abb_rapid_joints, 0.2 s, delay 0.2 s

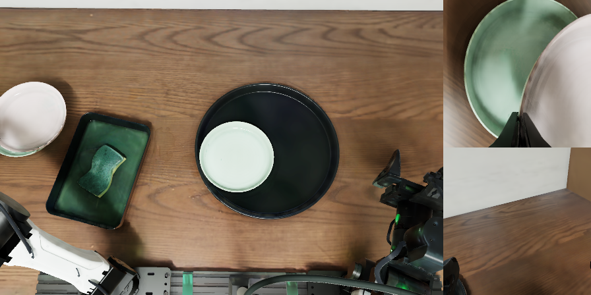R joints -23 10 13 -11 -3 4, 226 -338 224, 93 -34 -16, -35 -93 -5, 96. L joints 55 116 83 -36 26 3, 317 582 88, 54 1 -84, 62 -69 38, 3. Camera 25 31 899, 32 1 -95, 2 -100 -1
T_ROB_R: MoveAbsJ [-23.2,10.1,12.7,-11.0,-2.7,3.9], vmax, fine, tool0;
T_ROB_R: g_MoveTo 95.6;
T_ROB_L: MoveAbsJ [55.3,115.8,82.8,-36.4,26.3,3.4], vmax, fine, tool0;
T_ROB_L: g_MoveTo 2.6;

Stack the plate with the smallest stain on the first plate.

T_ROB_L: MoveAbsJ [57.5,122.9,85.8,-30.4,23.7,-0.6], vmax, fine, tool0;
T_ROB_L: g_MoveTo 0.0;
